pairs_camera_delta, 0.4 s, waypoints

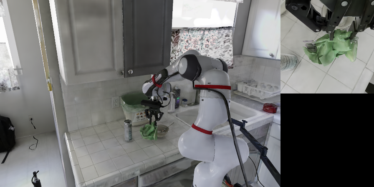R 90 209 1301, -7 97 22, 88 16 -45, 37. Camera 995, 0 -94 -34

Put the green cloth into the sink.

position x=+131 y=-101 z=+35 rotation rx=+11.6 ry=+13.9 rz=-5.5 grip=-37
